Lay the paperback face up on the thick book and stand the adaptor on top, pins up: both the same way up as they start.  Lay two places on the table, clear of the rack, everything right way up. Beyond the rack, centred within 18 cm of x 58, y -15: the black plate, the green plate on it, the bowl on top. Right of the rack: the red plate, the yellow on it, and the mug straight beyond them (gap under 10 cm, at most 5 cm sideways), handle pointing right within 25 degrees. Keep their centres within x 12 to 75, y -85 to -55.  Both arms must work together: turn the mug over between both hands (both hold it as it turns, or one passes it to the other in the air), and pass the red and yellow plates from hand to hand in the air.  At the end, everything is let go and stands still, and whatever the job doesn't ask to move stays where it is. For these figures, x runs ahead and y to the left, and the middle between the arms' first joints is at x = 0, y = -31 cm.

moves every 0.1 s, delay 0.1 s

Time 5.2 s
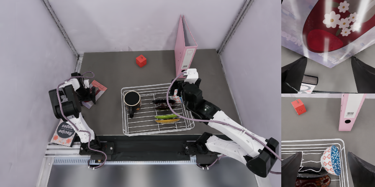C561 R545677363491525596599506508088 L399740364498599512599500513088

L486498523503511500500
L487498523503511500500
L487498523503511500500
L488498521503510500500
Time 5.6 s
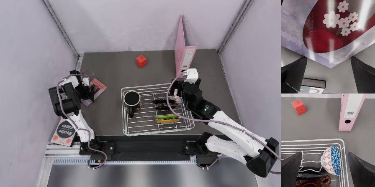C561 R545677363491526596599506508088 L396740369499599513600500504088

L489498521502510500500
L489498521502510500500
L490498521502511500500
L490498520502511500500
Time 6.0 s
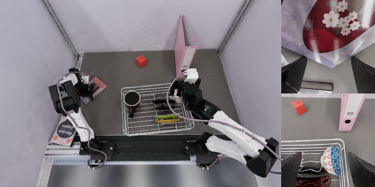C561 R545677363491526596599506508088 L394740373501599514600500495088

L491498520502511500500
L491498521502510500500
L491498521502510500500
L492498521502510500500
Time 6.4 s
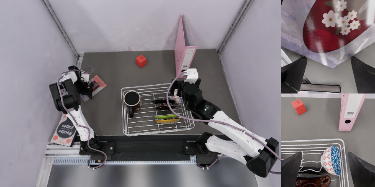C561 R545677363491526596599506508088 L392740377502599514599500486088

L492498521502511500500
L493497521502510500500
L493497521502510500500
L494497521502510500500
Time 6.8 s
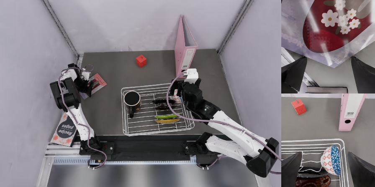C561 R545677363491526596599506508088 L390740382503599514597500478088

L495497521502510500500
L495497519502510500500
L496497518501509500500
L496497513501507500500
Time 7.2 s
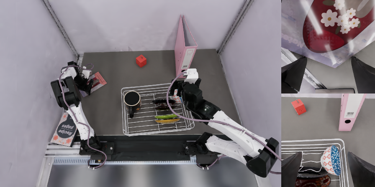C561 R545677363491526596599506508088 L388740386505599514595500470088

L498497510501505500500
L499497506501503500500
L499497506
L499492505
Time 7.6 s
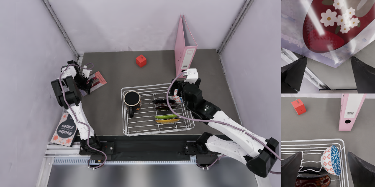C561 R545677363491526596599506508088 L388740388505599514594500467088

L499487505
L500478504
L500469503
L501468502
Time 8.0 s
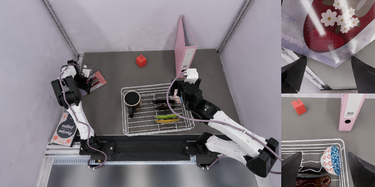C561 R545677363491526596599506508088 L387739389505599514594500466088

L502469500
L503476496
L503479496
L502481497
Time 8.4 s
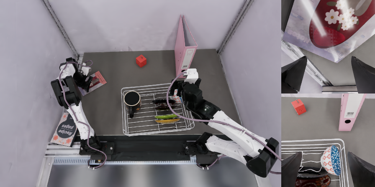C561 R545677363491526596599506508088 L387736390505599515594501465088

L502481499
L502481499
L501481500
L501482500
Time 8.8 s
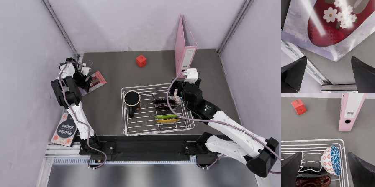C561 R545677363491526596599506508088 L387736389505599513594500465088

L501484501
L501487501
L501490501
L501495502
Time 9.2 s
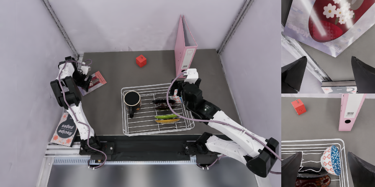C561 R545677363491526596599506508088 L387732389505599514594500465088

hold
L501503501
L501503501
L501503501
L500503500
L500503500
L501503500
L501503499
L501503499
L501503499
L497503499499505500500
L493503499499511500500
L483502498499525500500
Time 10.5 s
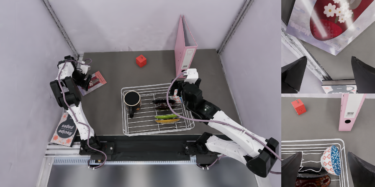C561 R545677363491526596599506508088 L387731389505599515593501464088

L473502498499537500500
L468506498499544500500
L465512495497547501500
L475525493496537500500
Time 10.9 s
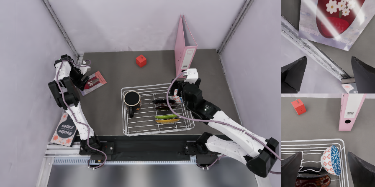C561 R545677363491526596599506508088 L381728391508598516578504438088

L486534494496527499500
L494533496497516499500
L497530495497509498500
L498527495498505498500
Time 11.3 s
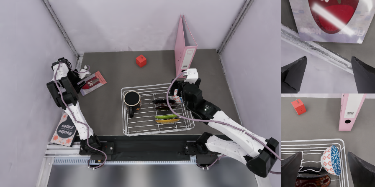C561 R545677363491526596599506508088 L377733389511599512560503420088

L498525496498502498500
L499525495498501498500
L499525495497501499500
L499523494497500498500
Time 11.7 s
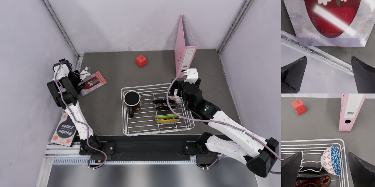C561 R545677363491526596599506508088 L377736390511599512558504419088

L499521493497500498500
L498518493496500498500
L499517492496500498500
L499516493496500498500
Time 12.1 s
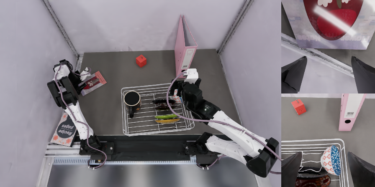C561 R545677363491526596599506508088 L377737390511599512558504419088

L499515493497500499500
L499513494497500499500
L499509495
L498505497
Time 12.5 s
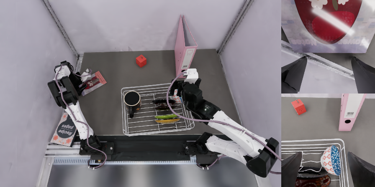C561 R545677363491526596599506508088 L377740389512599510558501418088

L499505498
L498504497
L498504497
L498504497
L498505498
L498505497
L499505497
L499504498
L499505497
L499502497
L499499497
L499499497
L498499498
L500499501
L502499503
L506499506500501500500
L509499508
L511499511
L513499513500502500500
L517499515
L520499516500503500500
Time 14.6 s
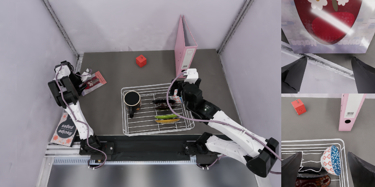C561 R545677363491526596599506508088 L378740389512599509557500418088

L520498517501503500500
L520498517501503499500
L519498517
L520498516
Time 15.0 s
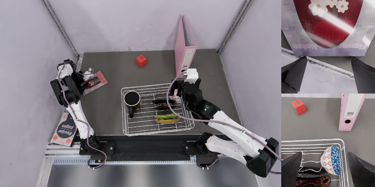C561 R545677363491526596599506508088 L380740392512599508555500416088

L518498514
L516498511
L513498510
L511498509
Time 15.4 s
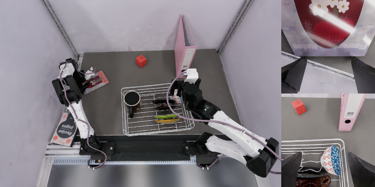C561 R545677363491526596599506508088 L382740393512599507553500416088

L511493509
L511487509
L511478508
L508470506
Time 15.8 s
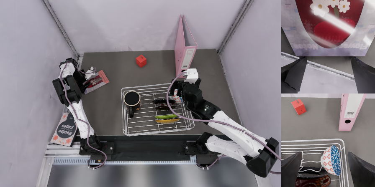C561 R545677363491526596599506508088 L383740395512599508553500415088

L506468503
L504470501
L504476499
L504479499
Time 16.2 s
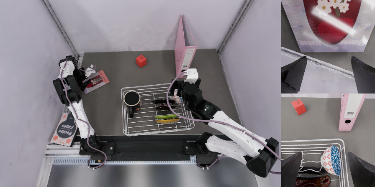C561 R545677363491526596599506508088 L384736396513599508553500415088

L503482500
L503483500
L503483501
L503483502
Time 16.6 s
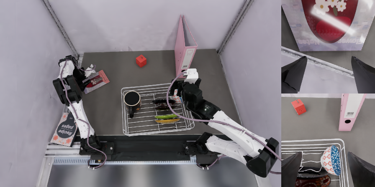C561 R545677363491526596599506508088 L384736395514599507553499415088

L502483502
L501484503503501502500
L501487502
L500489501
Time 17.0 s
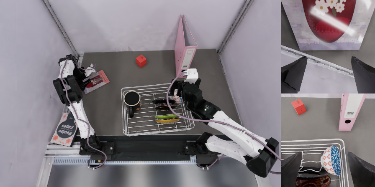C561 R545677363491526596599506508088 L385734396514599507553499416088

L499492500
L498498499
L499504498
L499507497
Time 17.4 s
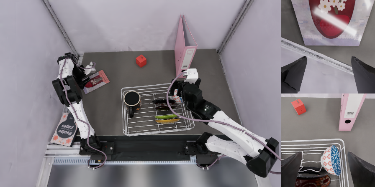C561 R545677363491526596599506508088 L385730397513599511553503415088

L499507498
L499506498
L498505499
L498504499
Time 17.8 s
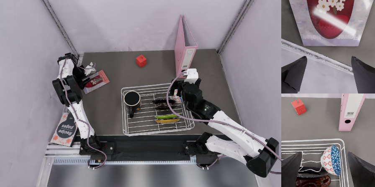C561 R545677363491526596599506508088 L385730396513599510553502415088

L498504499
L498503500
L498503501
L498503501
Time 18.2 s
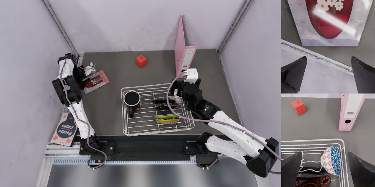C561 R545677363491526596599506508088 L385731396513599509553501415088

L503503501499494500500
L508502502499488499500
L521502505499471499500
L532501508498457499500
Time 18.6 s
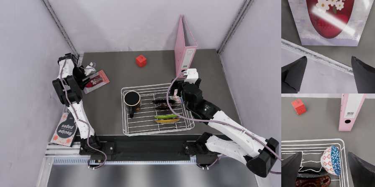C561 R545677363491526596599506508088 L386731395512599509557501418088

L542501511499445499500
L546501511499438498500
L545501512500432498500
L544501512500429499500
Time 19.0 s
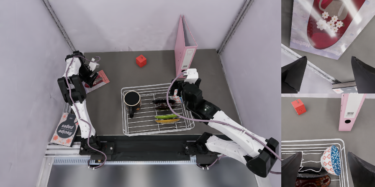C561 R545677363491526596599506508088 L398731398507599511586499449088

L543501512501428499500
L544501514501427499500
L544501515502427500500
L544502515503427500500
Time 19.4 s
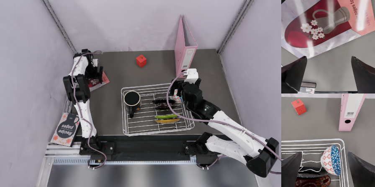C561 R545677363491526596599506508088 L411731400500599512600499509088

L541503515503430501500
L539503515503432501500
L528513513503446501500
L518522510502457502500
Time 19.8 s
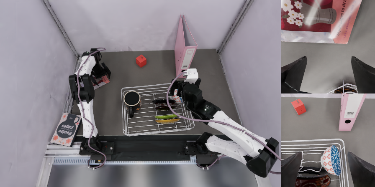C561 R545677363491526596599506508088 L423731403493599511577499564088

L507525508501472502500
L501526505500482502500
L499523505500490502500
L499519504501494502500
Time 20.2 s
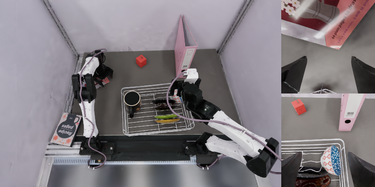C561 R545677363491526596599506508088 L426736404490599509558499581088

L499516504501496502500
L499516503500497502500
L499512504500497502500
L499510503500498502500
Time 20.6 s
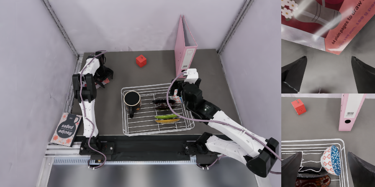C561 R545677363491526596599506508088 L426739404490599509556498583088

L499509502
L499507502
L499507501
L499507501
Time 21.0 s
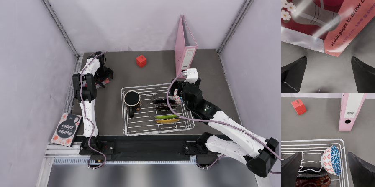C561 R545677363491526596599506508088 L426739405489599510556498583088

L499507501
L500506500
L500503500
L500503500
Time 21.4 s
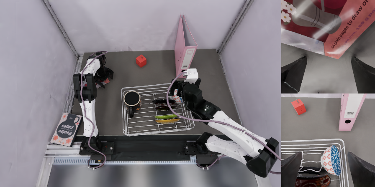C561 R545677363491526596599506508088 L426740405488599509555499584088

L500503500
L500503500
L500503500
L500503500
L500502500
L500502500
L500502500
L500502500
L500501500
L500499500
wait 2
L497499501
L493499501
L488499502500499500500
L484499503
L481499503
L477499504
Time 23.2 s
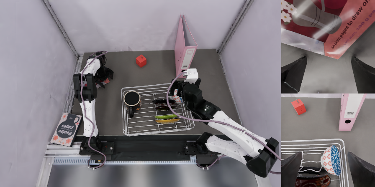C561 R545677363491526596599506508088 L426740405488599509555499584088

L473499502500501500500
L473499500500503501500
L473499497500506501500
L474500495500508501500
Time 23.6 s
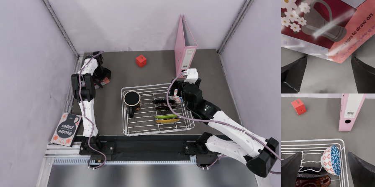C561 R545677363491526596599506508088 L422740405489599509554499584088

L474500494500509502500
L473500492500509502500
L470500491500508503500
L468500490500508503500
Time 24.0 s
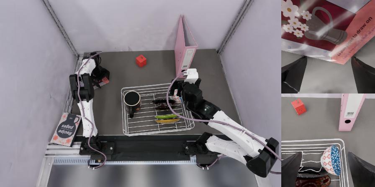C561 R545677363491526596599506508088 L419740405491599510559498580088

L467500490500508503500
L500500500500500500500
L500500500
L502500501
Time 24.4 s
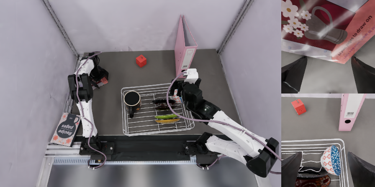C561 R545677363491526596599506508088 L417740404491599511561497579087

hold
hold
hold
hold
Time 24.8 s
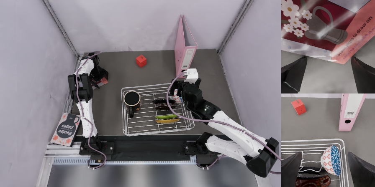C561 R545677363491526596599506508088 L417740404491599510560497580087

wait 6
L500495501
L500489500
L500480500
L500472500
L500468501
L500466501
